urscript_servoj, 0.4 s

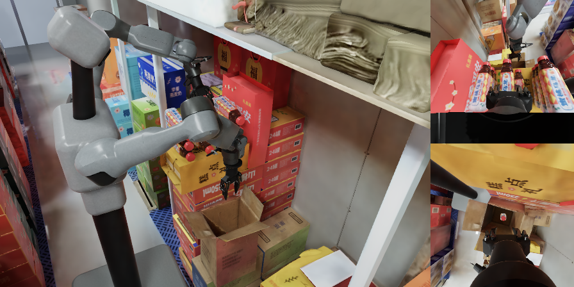R joints 59 64 -116 92 50 -20 -50, 492 -160 477, 0 0 -100, 96 29 0, 62. L joints 90 63 -54 -92 -86 12 52, 512 114 748, 17 -46 -87, -99 -9 -14, 57. Camera -7 -1054 1428, 36 75 -55, 90 -43 0
servoj([1.0248, 1.1204, -2.0332, 1.6059, 0.8666, -0.3559, -0.8685]) # right
rq_move(79) # right
servoj([1.5711, 1.1034, -0.9482, -1.6038, -1.4931, 0.2039, 0.9073]) # left
rq_move(93) # left

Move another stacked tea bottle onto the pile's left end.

rq_move(78) # right
servoj([1.3751, 1.0404, -0.9930, -1.7050, -1.5052, 0.3231, 0.9931]) # left
rq_move(146) # left
